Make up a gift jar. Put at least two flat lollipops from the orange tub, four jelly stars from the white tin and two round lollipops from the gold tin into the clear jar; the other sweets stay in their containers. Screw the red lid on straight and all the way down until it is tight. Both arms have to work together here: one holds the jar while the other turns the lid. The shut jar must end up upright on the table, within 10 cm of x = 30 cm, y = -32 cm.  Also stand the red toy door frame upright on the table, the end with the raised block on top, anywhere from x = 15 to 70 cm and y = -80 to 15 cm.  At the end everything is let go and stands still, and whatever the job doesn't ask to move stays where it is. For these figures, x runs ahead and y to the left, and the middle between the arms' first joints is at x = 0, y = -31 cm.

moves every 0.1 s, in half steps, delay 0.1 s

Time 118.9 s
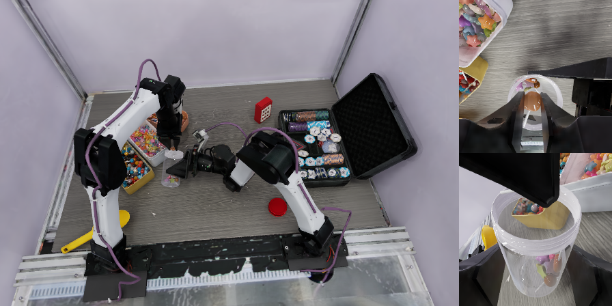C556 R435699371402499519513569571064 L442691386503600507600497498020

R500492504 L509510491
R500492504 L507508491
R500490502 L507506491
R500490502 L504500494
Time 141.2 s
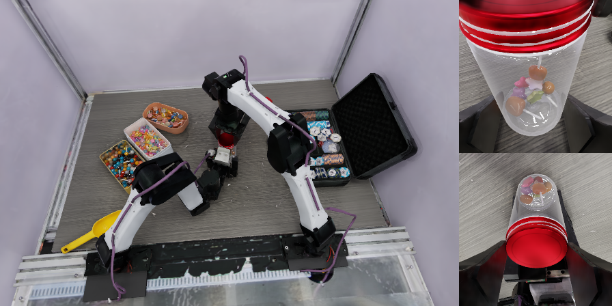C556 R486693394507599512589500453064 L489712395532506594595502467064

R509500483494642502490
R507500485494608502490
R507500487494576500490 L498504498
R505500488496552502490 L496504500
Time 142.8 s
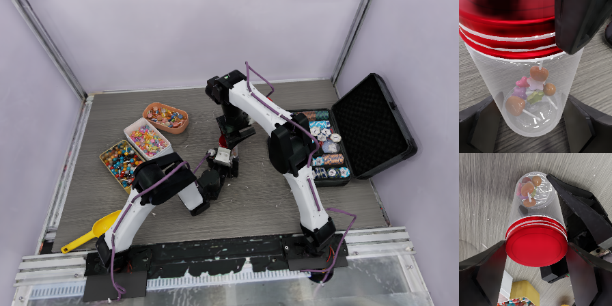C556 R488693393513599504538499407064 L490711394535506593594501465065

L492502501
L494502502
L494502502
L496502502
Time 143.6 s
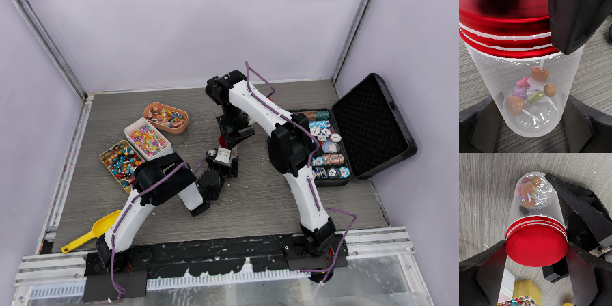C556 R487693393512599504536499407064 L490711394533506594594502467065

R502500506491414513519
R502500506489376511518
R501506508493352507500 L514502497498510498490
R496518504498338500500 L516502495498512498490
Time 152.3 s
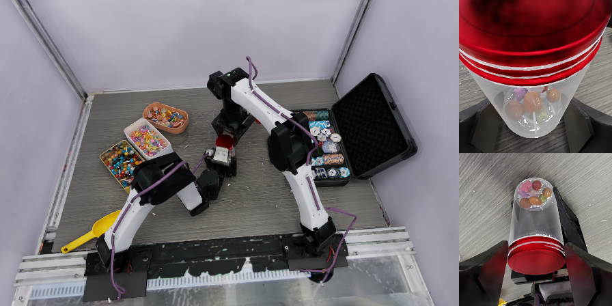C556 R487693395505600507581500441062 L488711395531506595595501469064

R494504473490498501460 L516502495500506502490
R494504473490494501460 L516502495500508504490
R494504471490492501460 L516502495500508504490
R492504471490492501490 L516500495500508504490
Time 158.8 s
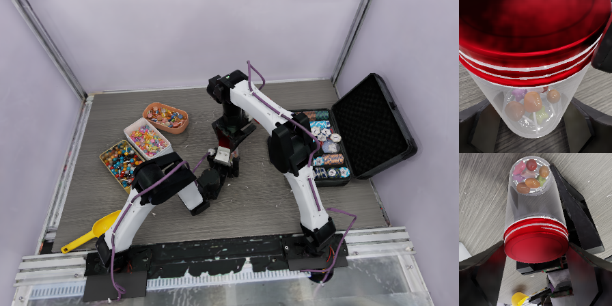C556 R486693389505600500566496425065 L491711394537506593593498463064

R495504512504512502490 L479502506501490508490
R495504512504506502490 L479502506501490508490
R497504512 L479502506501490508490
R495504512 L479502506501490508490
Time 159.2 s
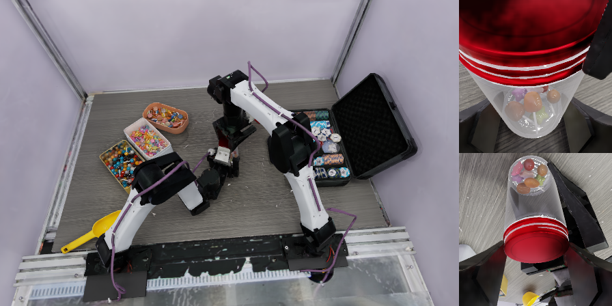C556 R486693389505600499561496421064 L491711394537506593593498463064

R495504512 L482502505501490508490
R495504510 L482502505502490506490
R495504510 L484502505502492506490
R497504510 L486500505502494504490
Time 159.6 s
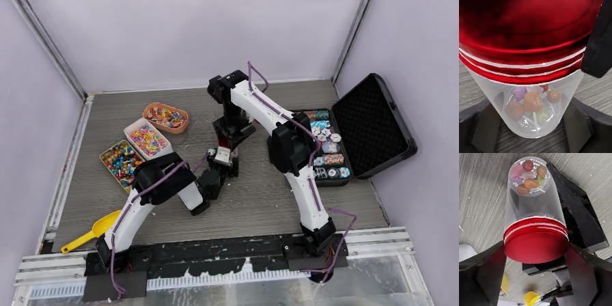C556 R486693390505600499560497420064 L491711395536506593593499464064

R499502508 L492500503
R502502506 L496500502
R502502506
R502502504
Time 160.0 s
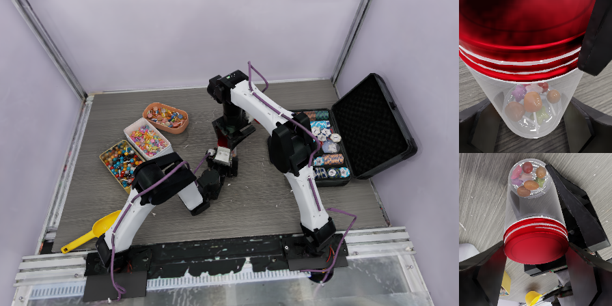C556 R485693390504600500560498420064 L489711395533506594594501467064

R502502504
R502502504
R502502504
R502502504
R502502504502496498522 L502502496498502500528
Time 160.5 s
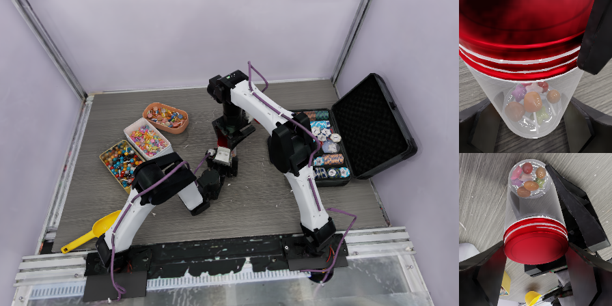C556 R485693390504600500560498420064 L489711395532506594595502468064

R502502504502496498522 L502502498498502500528
R504502500500496498521 L504498498500502496524
R510494479492492495500 L522484500503510490500
R511486467490490495500 L524486500503510490500
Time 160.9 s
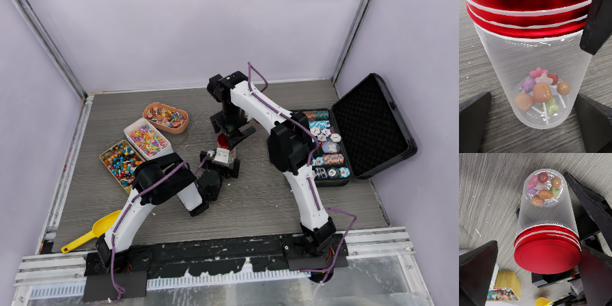C556 R484695396503600506558503418084 L486714395528509596596506472091

R511484467490490495500 L524486500503510490500
R511484469490492495500 L522486500503510492500
R510440475504494504500 L517466483503510488500
R507398483517496515500 L509448465505506486500
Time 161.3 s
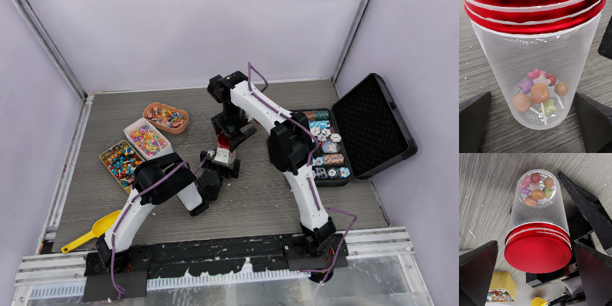C556 R485695394505600503559500419084 L487714395529509595595506470091

R512380477524496520500 L498434446505504486500
R519372467528498524500 L492418429505502484500
R523424464517498515500 L488408425501498484500
R518480471505500506500 L482400428499494484500
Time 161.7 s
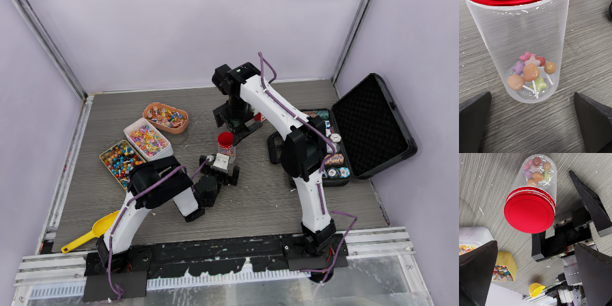C556 R488679390497599513560512421084 L486713386535513593593508464091

R505516488 L478416446497490484500
R496528498 L475444460495486488500
R492518503 L477466482497486488500
R490512505 L480476494499486488500
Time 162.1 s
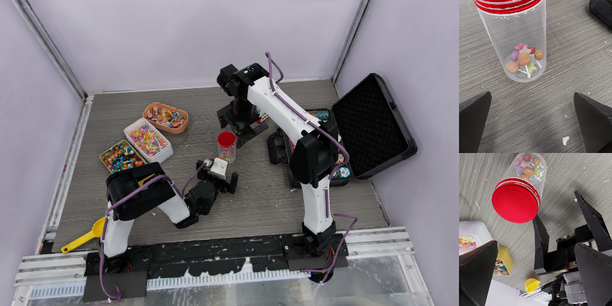C556 R490677387497599514560513421084 L485707376537519591592508461091

R492512503 L488460503505486484500
R492512503 L493448507510488479500
R494510503 L495442508510488477500
R494506502 L497440508512488475500
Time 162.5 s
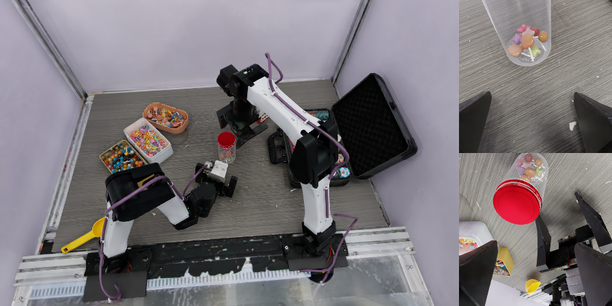C556 R490678387496599514560514421084 L483711375535524591592510462091

R496504502 L499442508512490477500
R498502498 L502452506510492481500
R498502498 L502470504507496487500
L502484502505498492500
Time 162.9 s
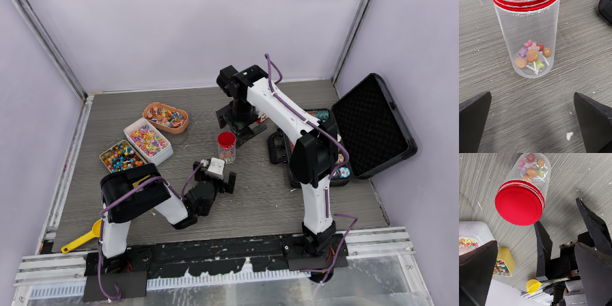C556 R489678388495599515560515421084 L483705376532517593594504467091

L502496500
hold
L500506498
L500508498
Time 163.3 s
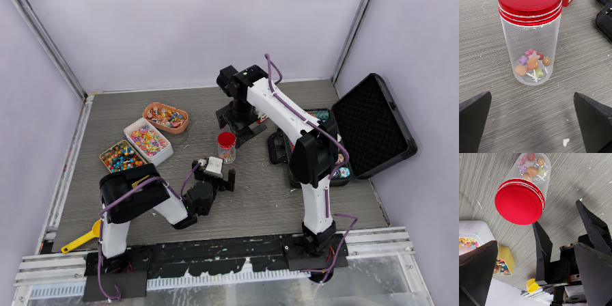C556 R489678388495599514560515421084 L483702376531514594595501468091

L500510498
L502508500
L502508500
L502508500
L502506500
L502506500
L502506500
L500506500
L500506500
L500506500
L500506500
L500504500
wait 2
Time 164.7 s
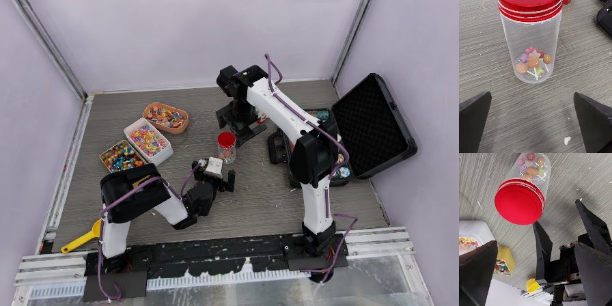C556 R489678388495599514560515421084 L483703376531515594595502468091

hold
hold
hold
hold
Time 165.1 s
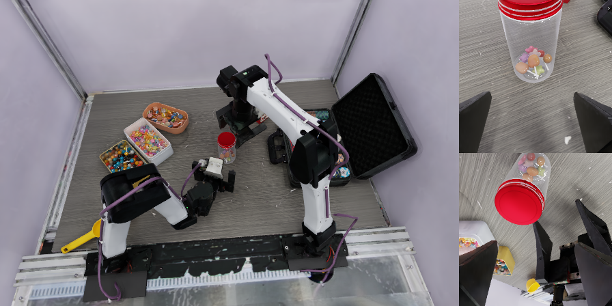C556 R489678388495599514560515421084 L483703376531515594595502468091

done
